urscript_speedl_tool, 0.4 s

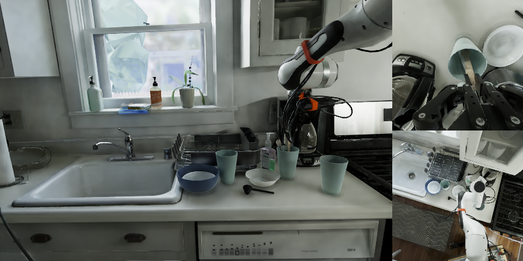R 372 248 954, -5 97 25, -95 3 -32, 15. Camera 439, -1 22 97, 100 4 0

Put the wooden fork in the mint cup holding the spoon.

speedl(in_tool([-0.005, -0.001, 0.000, 0.01, 0.06, 0.01]), a=5)
rq_move(255)
